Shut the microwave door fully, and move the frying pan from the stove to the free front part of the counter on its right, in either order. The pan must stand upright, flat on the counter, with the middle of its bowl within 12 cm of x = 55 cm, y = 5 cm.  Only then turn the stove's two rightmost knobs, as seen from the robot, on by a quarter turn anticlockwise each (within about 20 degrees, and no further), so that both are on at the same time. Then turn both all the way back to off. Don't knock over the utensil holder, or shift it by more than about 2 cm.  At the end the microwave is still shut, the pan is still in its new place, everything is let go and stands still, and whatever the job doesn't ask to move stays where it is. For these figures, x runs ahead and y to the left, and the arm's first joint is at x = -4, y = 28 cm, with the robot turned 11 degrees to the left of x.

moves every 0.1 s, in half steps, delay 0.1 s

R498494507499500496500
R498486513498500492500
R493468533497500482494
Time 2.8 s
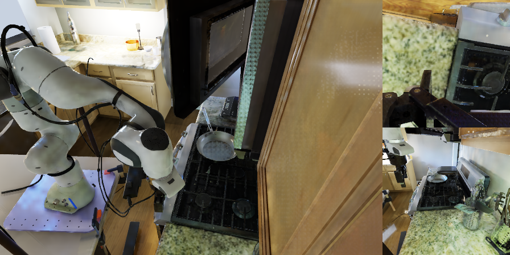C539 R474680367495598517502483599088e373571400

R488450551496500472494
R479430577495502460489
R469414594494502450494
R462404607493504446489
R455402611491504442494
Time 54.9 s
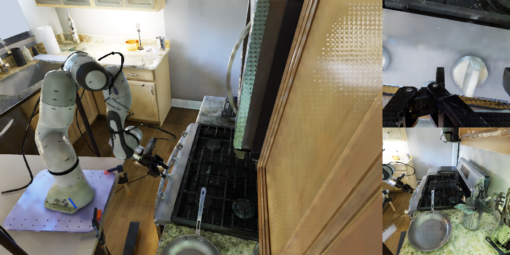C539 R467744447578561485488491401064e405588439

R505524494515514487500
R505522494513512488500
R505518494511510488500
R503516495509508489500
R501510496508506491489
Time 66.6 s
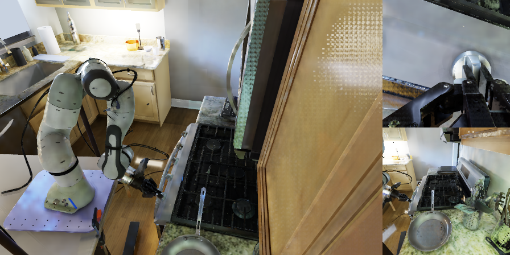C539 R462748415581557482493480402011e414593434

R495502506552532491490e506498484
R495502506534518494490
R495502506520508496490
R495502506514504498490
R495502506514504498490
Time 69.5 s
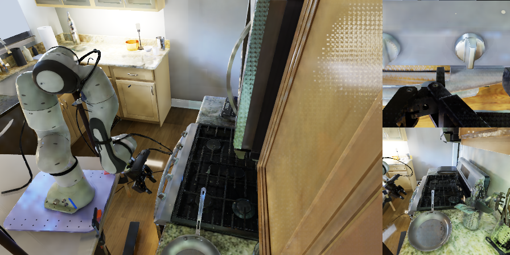C539 R452737419560579489480501402063e393576415

R496484493
R498486494
R499490496
R499494498
hold
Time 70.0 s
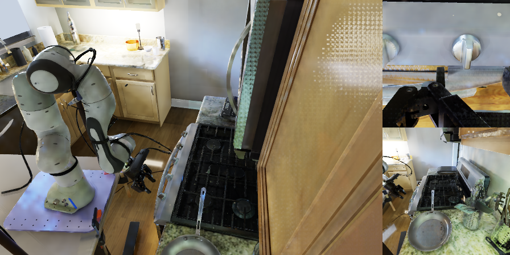C539 R451735418561579489481501402063e391575414

hold
R500504500
R502504499
R502504499
R502504499
R502504499
R502504499
R502504499
R502504499
R500504500
R500504500
R502504501
R502504501
R502502501
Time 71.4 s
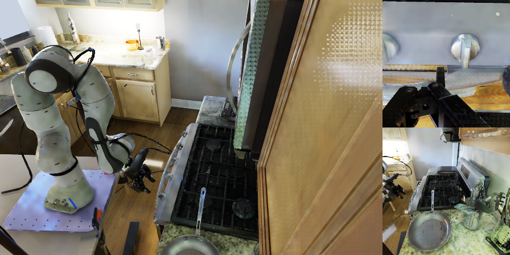C539 R451735418560579488480501402063e390574414

R502502501
R502500501
hold
hold
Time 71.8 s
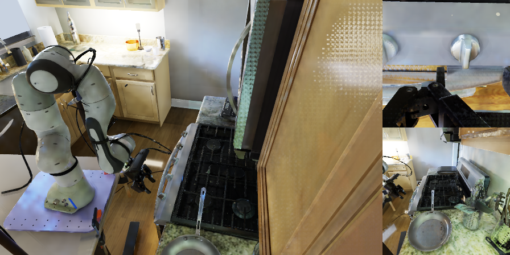C539 R451735418560579488480500402063e391575414

done
